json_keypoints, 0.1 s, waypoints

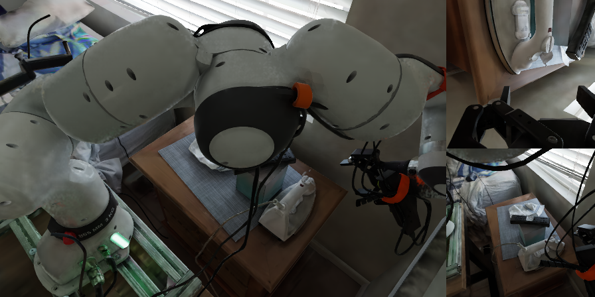R 515 -378 183, 7 69 -72, 8 72 69, 87. Camera -24 -414 792, 49 44 -76, 67 -75 0
{"arm": {"points": [507.2, -460.6, 269.8, 510.9, -416.7, 146.1, 519.1, -339.8, 219.7]}}

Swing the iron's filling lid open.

{"arm": {"points": [508.3, -459.0, 271.4, 511.8, -414.8, 147.7, 519.5, -338.0, 221.4]}}
